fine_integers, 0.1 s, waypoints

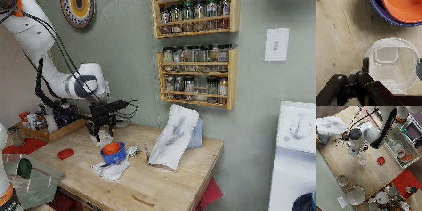R 460 68 64, 0 0 -100, -96 28 0, 62. Camera -92 -620 496, 78 53 -33, 53 -84 -9
46017,6751,6413,18762,-25132,-15,6245

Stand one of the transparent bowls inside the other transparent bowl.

45987,6756,12631,18748,-25174,-39,2287
